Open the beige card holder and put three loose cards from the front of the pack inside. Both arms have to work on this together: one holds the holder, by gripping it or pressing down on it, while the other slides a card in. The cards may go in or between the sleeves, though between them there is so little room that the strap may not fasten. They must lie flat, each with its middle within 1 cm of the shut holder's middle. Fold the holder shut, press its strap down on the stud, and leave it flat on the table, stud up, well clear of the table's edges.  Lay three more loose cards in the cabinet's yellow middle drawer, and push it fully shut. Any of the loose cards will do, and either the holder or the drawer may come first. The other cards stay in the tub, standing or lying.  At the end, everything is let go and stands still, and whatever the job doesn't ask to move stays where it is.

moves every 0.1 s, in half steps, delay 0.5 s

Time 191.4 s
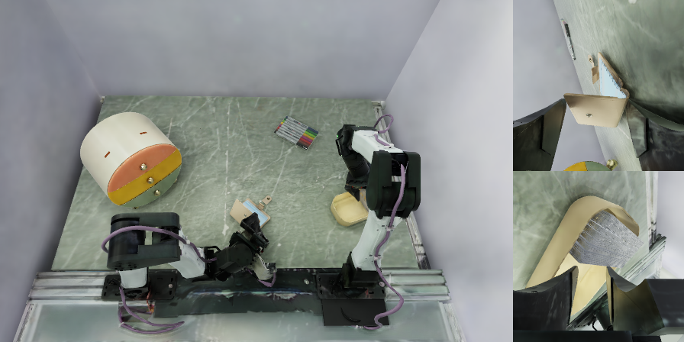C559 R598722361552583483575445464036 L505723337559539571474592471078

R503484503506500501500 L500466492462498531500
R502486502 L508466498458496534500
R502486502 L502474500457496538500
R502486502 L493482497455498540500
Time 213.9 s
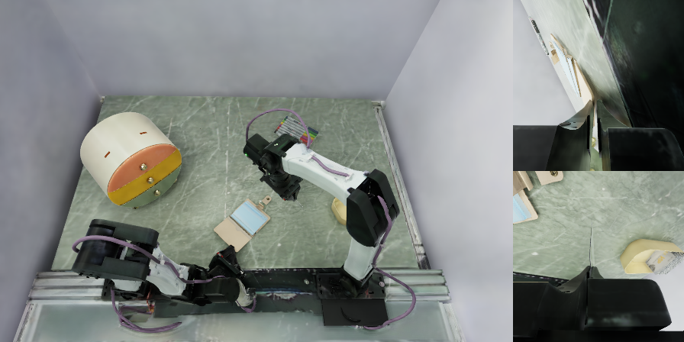C559 R532707353520596518571473565001 L491731320553554565463584461004

R434500488497494497500
R420502489499492496500
R436502487499492496500
R450514478499494494500
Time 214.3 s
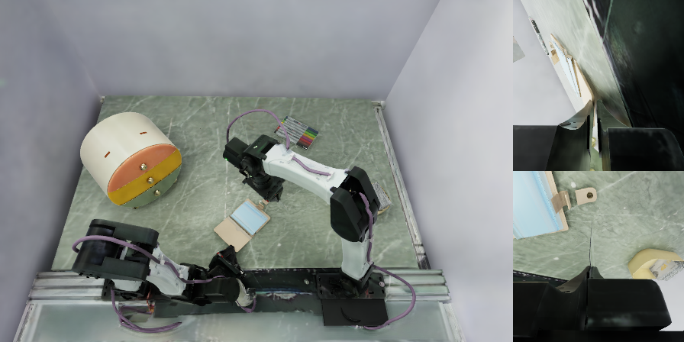C559 R519707352518597519568474569001 L491731320553554565463584461004

R464520475499498494500
R465522479499498496500
R465522481
R474520483
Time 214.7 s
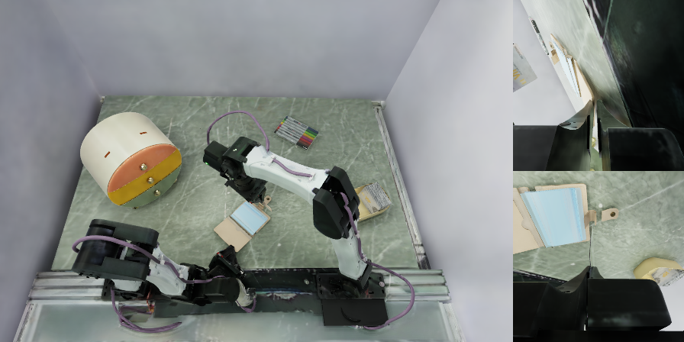C559 R507708351516597519564475572001 L491731320553554565463584461004

R479518488
R483518489
R484520491
R486522491
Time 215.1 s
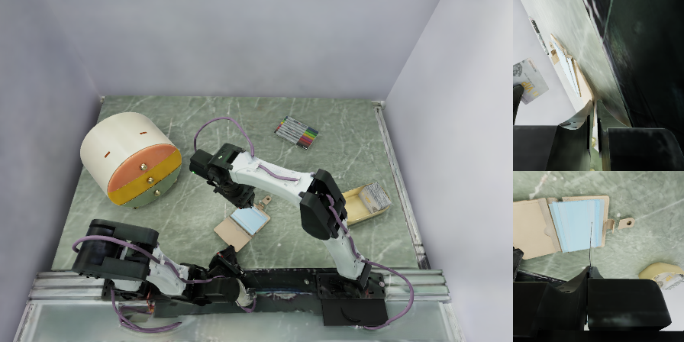C559 R500711347516597518562475575001 L491731320554554565463584461004

R486524491
R487526488
R490526490
R494522493
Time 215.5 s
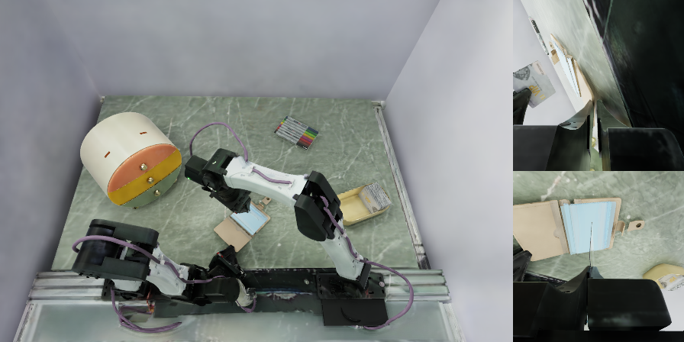C559 R498713345517597518562476575001 L491731320553554565463584461004

R499520496
R502518498501500494500
R503518497501500494500
R503516497501500494500
